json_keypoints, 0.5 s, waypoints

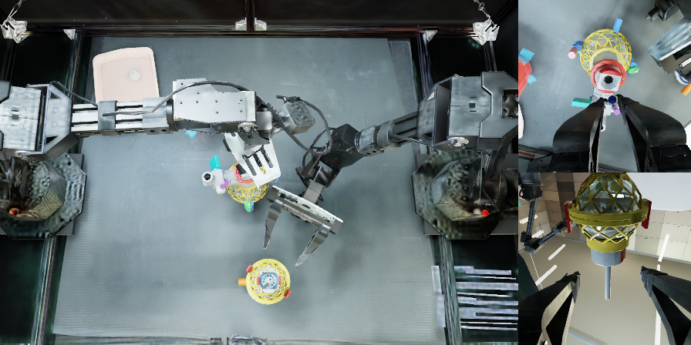R -142 -65 140, -89 46 0, -46 -89 -2, 59. L 20 6 191, -2 0 -100, -89 -46 1, 7. Camera -207 -15 934, 27 -1 -96, 0 -100 1
{"right": {"points": [-35.0, -119.7, 140.5, -123.4, -29.4, 141.0, -159.8, -99.6, 139.4]}, "left": {"points": [21.9, 5.2, 311.5, 7.6, -0.7, 191.7, 31.9, 11.8, 191.3]}}

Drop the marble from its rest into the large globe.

{"right": {"points": [-35.0, -120.8, 138.2, -123.3, -30.3, 138.5, -159.8, -100.7, 137.8]}, "left": {"points": [22.9, 5.2, 302.7, 9.7, -0.2, 182.9, 31.7, 11.3, 182.6]}}
